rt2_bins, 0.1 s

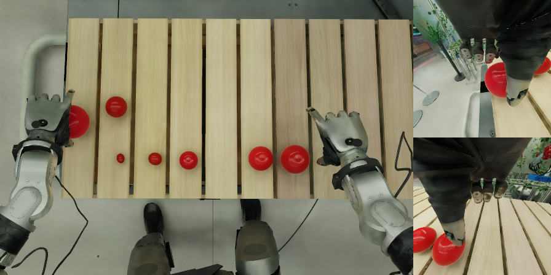R 240 -283 371, -2 1 -100, -100 -5 2, 81, tips -17 -58 136, -17 -162 131, 3 -89 86, 15 -87 85, 32 -94 83. L 347 189 328, -1 0 -100, 99 -12 -1, 86, tips -8 53 136, -11 161 129, 9 88 86, 22 90 84, 38 96 78. Camera 183 -59 1105, 12 -2 -99, -14 -99 1

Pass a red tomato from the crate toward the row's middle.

0 128 128 128 128 128 128 22 128 128 128 128 128 128 128 128 128 128 128 128 128 128 128 128 128 127 128 128 128 23 128 128 128 128 128 128 128 128 128 128 128 128 128 128 128
